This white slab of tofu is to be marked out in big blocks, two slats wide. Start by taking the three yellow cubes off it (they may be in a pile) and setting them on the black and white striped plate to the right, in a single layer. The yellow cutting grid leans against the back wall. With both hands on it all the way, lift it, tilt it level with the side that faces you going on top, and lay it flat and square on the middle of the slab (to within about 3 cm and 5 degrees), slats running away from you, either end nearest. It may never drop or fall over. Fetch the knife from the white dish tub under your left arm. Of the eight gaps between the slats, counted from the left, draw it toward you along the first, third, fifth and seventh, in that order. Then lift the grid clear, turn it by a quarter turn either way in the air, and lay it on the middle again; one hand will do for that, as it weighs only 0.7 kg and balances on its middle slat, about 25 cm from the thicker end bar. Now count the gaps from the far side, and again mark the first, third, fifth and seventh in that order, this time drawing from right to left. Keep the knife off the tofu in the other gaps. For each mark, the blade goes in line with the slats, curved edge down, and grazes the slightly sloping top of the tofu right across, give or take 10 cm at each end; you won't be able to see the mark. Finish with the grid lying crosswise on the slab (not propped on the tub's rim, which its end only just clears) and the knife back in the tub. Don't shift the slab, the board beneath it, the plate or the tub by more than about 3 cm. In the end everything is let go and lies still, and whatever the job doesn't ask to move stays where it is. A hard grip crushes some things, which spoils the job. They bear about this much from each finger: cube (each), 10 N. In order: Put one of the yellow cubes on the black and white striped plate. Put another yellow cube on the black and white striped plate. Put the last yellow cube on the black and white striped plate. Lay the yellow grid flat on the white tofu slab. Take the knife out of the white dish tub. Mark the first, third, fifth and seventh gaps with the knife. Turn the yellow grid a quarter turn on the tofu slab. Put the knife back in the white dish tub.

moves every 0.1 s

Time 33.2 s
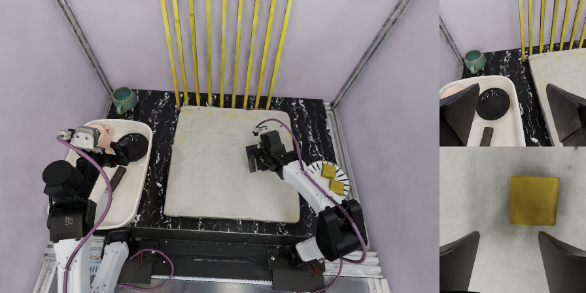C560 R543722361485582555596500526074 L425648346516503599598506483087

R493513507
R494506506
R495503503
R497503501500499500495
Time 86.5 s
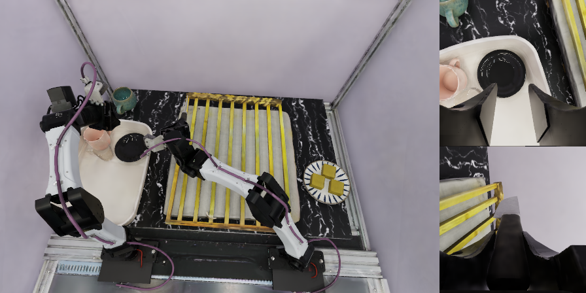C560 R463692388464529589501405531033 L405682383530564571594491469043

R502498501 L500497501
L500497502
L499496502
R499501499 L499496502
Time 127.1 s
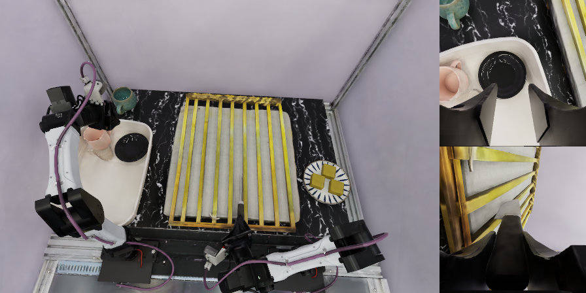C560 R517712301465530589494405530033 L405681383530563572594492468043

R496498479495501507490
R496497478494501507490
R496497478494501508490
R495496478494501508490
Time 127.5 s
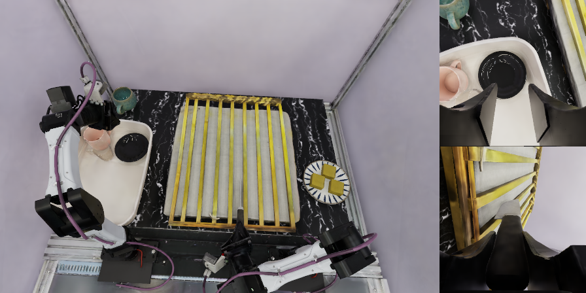C560 R517712296465531588493405530033 L405681383530563572594492468043

R495496479495502508490
R496496480495502508490
R496496485495502508490
R497496489495501508490
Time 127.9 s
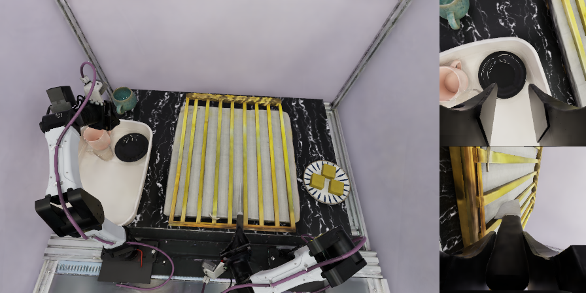C560 R516712292465531589494405531033 L405681383530563572594492468043

R497495493495501507490
R496496493495501507490
R495496493495501506490
R495496493495500506490
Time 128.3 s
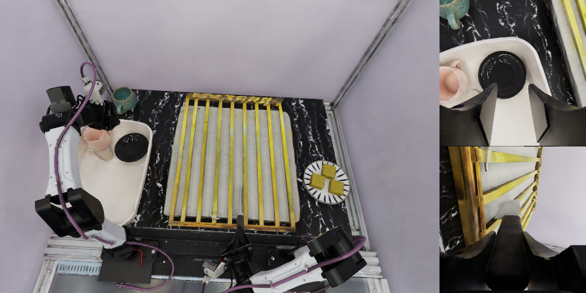C560 R517711292465531589497405532033 L405681383530563572594492468043

R495497494496500505490
R496499496497500504490
R496499497498500503490
R497499498498500503490
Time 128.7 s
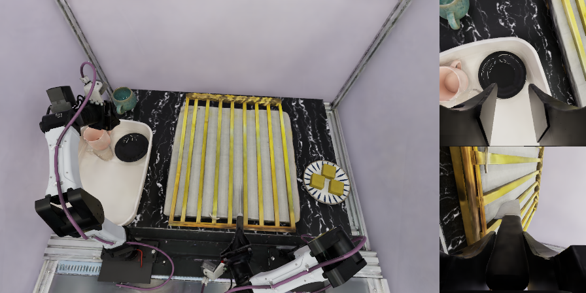C560 R516710291465532588499406533033 L405681383530563572594492468043

R498500498
R498500499
R498500499
hold
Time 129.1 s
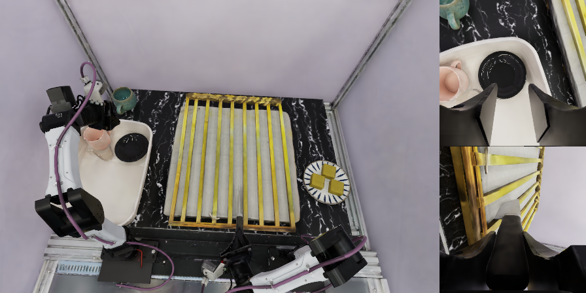C560 R516710291465532588499406534033 L405681383530563572594492468043

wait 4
R499491501
R499481503
R499465505
R500453508
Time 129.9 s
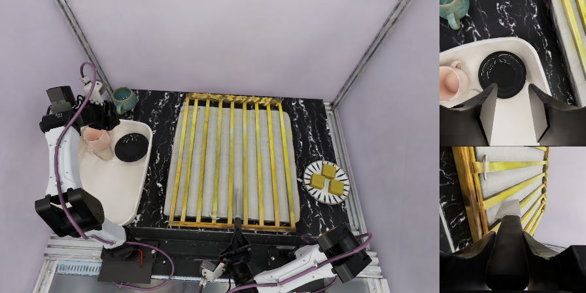C560 R513706289462536585508409541033 L405681383530563572594492468043

R504445516506500494490
R509441525511501489490
R513449534514501487490
R514457539515500485490
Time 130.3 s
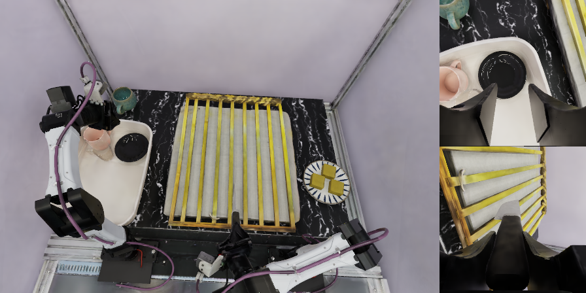C560 R512693292461537584513412545033 L405681383530563572594492468043

R514467541515500485490
R511473540514499486490
R510481540514499485490
R509486540513499484490
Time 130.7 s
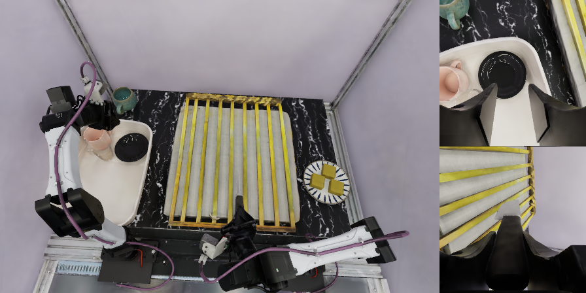C560 R514684303461535585513410542033 L405681383530563572594492468043

R509486544512499485490
R510485547511499486490
R515488556510499486490
R518491561509499486490
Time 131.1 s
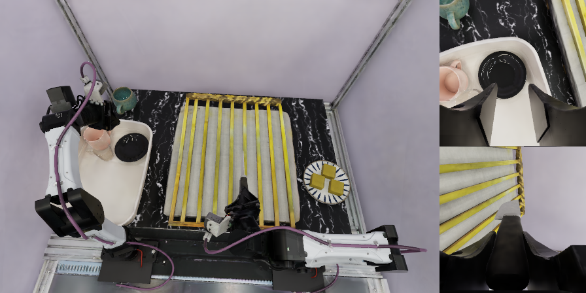C560 R519679318464532587511408539033 L405681383530563572594492468043

R522497565508499486490
R523502564507497486490
R523505563506495486490
R522507563505494487490
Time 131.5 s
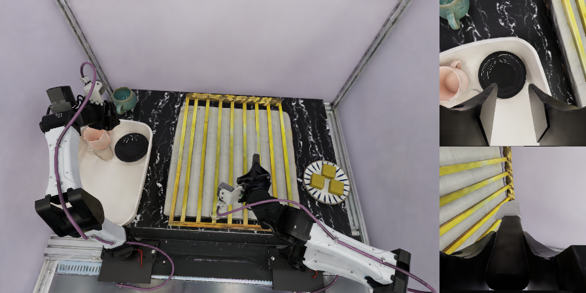C560 R530678338470532590508407536033 L405681383530563572594492468043

R522506565505494488490
R521507569504493489490
R522510573504493489490
R523509576504493490490
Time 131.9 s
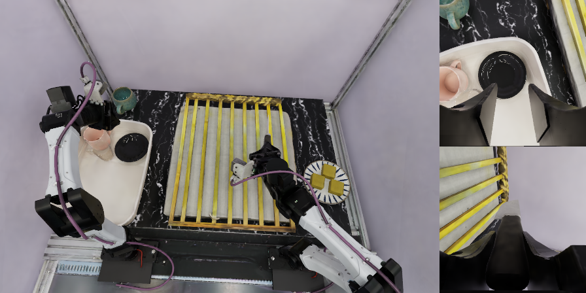C560 R541683359473535590503407537033 L405681383530563572594492468043

R517507571505492493490
R511503566508492495490
R502500554510492497490
R499502544511494498490
